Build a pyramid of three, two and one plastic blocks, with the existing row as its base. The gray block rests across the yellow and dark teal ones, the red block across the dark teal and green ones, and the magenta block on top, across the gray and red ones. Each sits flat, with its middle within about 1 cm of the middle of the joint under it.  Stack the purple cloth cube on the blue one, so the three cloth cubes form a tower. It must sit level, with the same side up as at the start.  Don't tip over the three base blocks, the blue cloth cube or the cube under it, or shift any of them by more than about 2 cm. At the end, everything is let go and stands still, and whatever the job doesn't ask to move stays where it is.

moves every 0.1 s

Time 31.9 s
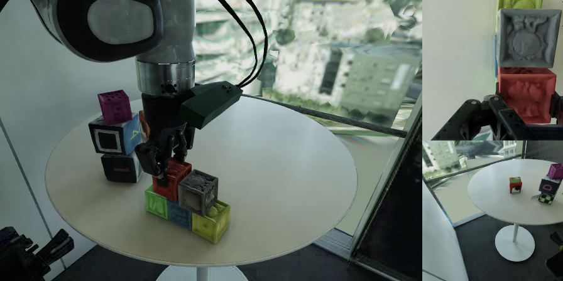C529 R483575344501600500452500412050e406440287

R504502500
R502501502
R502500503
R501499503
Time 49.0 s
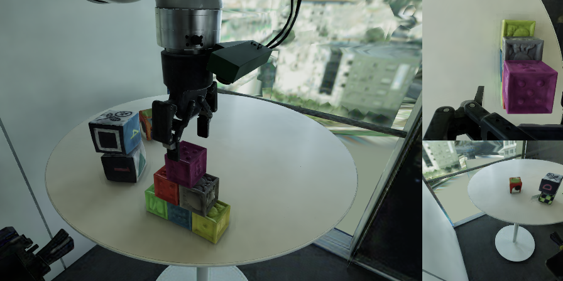C529 R492558342501600501452501413088e403439283

R480445527499509501500
R476458533499510501500
R475472535498510501500
R481485522498508502500
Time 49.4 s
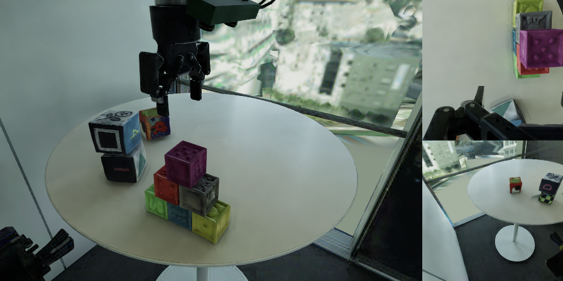C529 R486544355502600502445503416088e399438281

R482492522497508502500
R483495525497509503500
R482497533497510503500
R486498526497508502500
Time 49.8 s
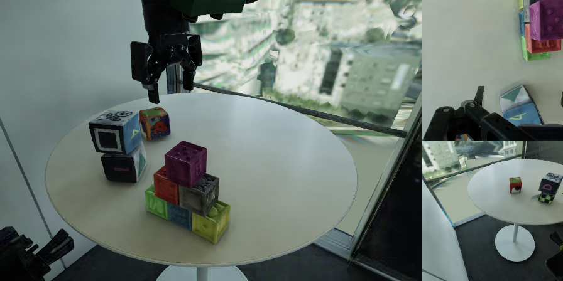C529 R481542364502600503440503420088e399439283

R486500528497508502500
R485502529497509502500
R483503535497510502500
R487502526497508502500
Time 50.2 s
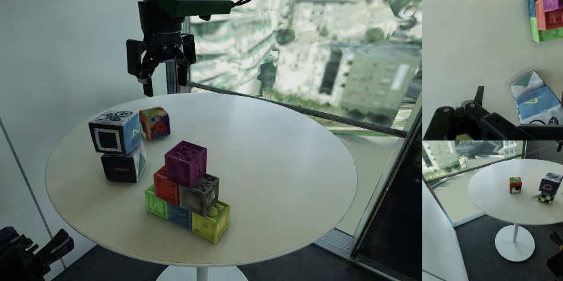C529 R477543375501600502435503424088e401439288

R487503528497508502500
R487505530497509502500
R485506535497510501500
R489504526497508501500
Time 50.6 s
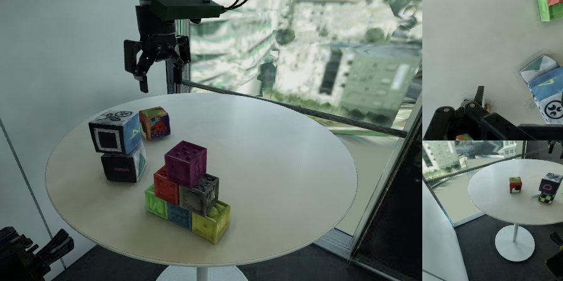C529 R472545385501600502431502428088e403440293

R488506528498508501500
R489506531498509501500
R487508537498510501500
R490506529498508500500
